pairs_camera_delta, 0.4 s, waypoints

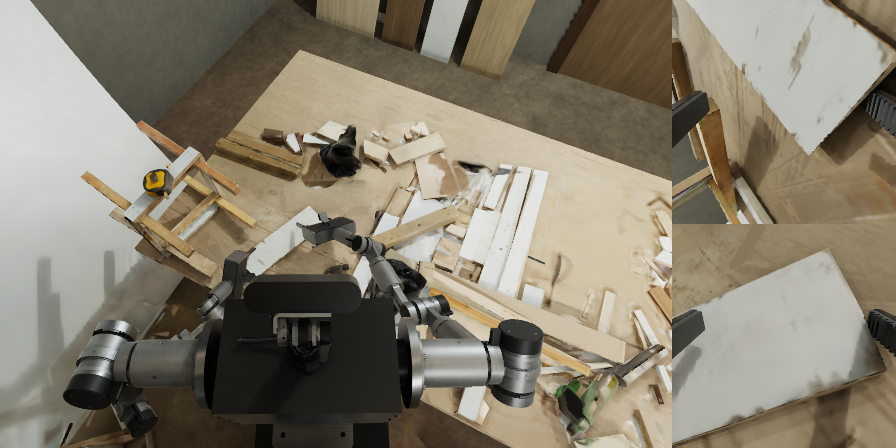R -90 -10 1470, -51 -23 83, 85 -24 47, 92. L -287 131 1371, 19 -28 94, -21 92 32, 92. Camera 1314, 1 -49 -87

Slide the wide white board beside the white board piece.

R: position x=-59 y=+41 z=-24 rotation rx=-0.2 ry=-3.2 rz=-5.0 | L: position x=-45 y=+48 z=-28 rotation rx=-0.1 ry=+0.1 rz=-0.8
